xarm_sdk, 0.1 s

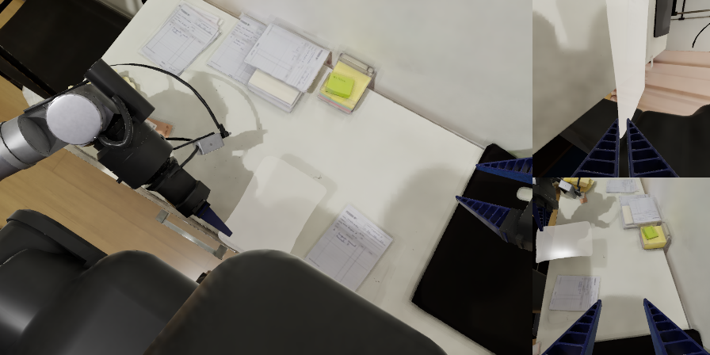R 380 -161 204, 7 72 -69, 99 -10 0, 54. L 155 113 72, -8 -85 -52, -4 -51 86, 11. Camera 139 25 699, 20 12 -97, 51 -86 0
right.set_servo_cartesian([379.5, -161.0, 203.9, 179.9, -46.5, 84.3])
right.set_gripper_position(446)
left.set_servo_cartesian([155.5, 112.7, 71.7, 121.1, 0.3, -5.1])
left.set_gripper_position(90)

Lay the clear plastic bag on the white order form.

right.set_servo_cartesian([379.6, -161.2, 203.9, 179.9, -46.4, 84.2])
right.set_gripper_position(451)
left.set_servo_cartesian([169.2, 83.8, 70.9, 121.0, 0.3, -11.5])
left.set_gripper_position(5)
